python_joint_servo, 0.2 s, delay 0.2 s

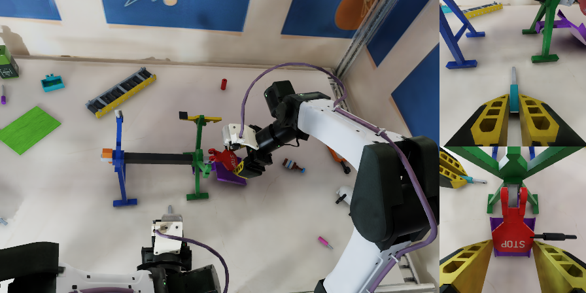R joints 10 109 79 -53 -36 -80, 351 -145 74, -2 59 -81, 100 5 1, 59. L joints -80 108 45 -10 -57 -69, 196 19 12, 85 -1 -53, -1 -100 0, 12. Camera -1 -2 699, 53 -14 -84, -8 -99 12
right.servo_j([0.181, 1.905, 1.374, -0.924, -0.623, -1.402])
right.gripper.move(0.059)
left.servo_j([-1.392, 1.885, 0.785, -0.170, -0.989, -1.205])
left.gripper.move(0.012)

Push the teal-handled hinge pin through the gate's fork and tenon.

right.gripper.move(0.048)
left.servo_j([-1.385, 1.755, 0.782, -0.147, -0.968, -1.232])
left.gripper.move(0.000)
